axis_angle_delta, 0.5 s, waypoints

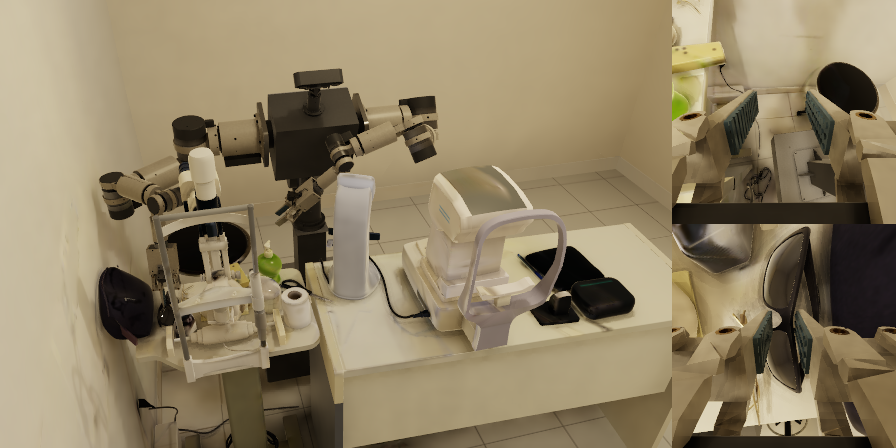R 447 -549 51, 24 -4 -97, -16 -99 0, 18. L 207 -162 140, -24 -68 -70, -97 15 18, 41. Camera 1888 -385 1265, -80 20 -56, 24 97 0

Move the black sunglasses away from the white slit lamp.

right position: -2.6 1.4 3.5; rotation: -0.04 0.84 -0.54 0.2; gripper: 0.0
left position: 0.0 0.0 0.0; rotation: 0.65 0.54 0.53 0.1; gripper: 4.1
